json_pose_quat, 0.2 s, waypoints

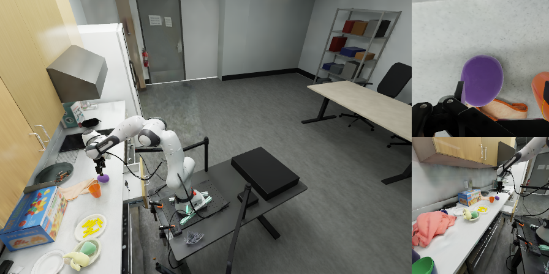R 450 -409 320, 1 2 -100, 29 96 2, 88. Camera 318 881 1377, -40 -71 -58, -87 49 0
{"arm": {"position": [0.450, -0.409, 0.320], "rotation": [0.002, 0.146, 0.989, 0.011], "gripper": 0.088}}

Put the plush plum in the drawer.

{"arm": {"position": [0.466, -0.439, 0.314], "rotation": [-0.002, 0.154, 0.988, 0.001]}}
